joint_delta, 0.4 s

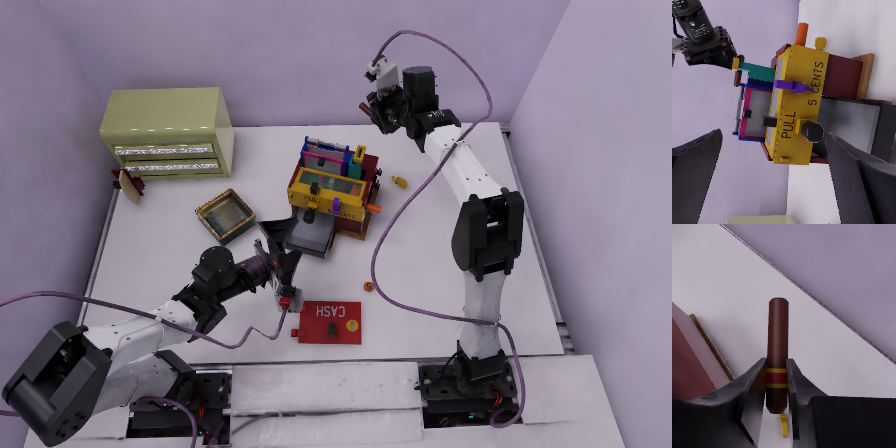R joints 12 122 113 -21 -17 -21, 580 -139 225, 74 47 -47, 60 -78 18, 16. L joints -38 67 18 42 24 76, 264 53 190, 46 -88 -9, -30 -5 -95, 86. Camera -156 -6 958, 51 -3 -86, -4 -100 1

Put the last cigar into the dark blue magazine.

R555472555424419428484 L500500500500500500501
